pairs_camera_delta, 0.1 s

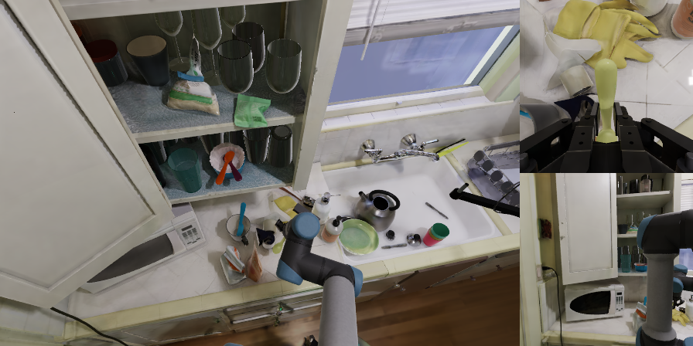R 105 230 1050, -8 30 95, 82 57 -11, 16. Camera 1152, 0 -57 -82

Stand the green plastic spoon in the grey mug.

position x=-39 y=-37 z=+4 rotation rx=+11.2 ry=-0.8 rz=-14.0 grip=-15
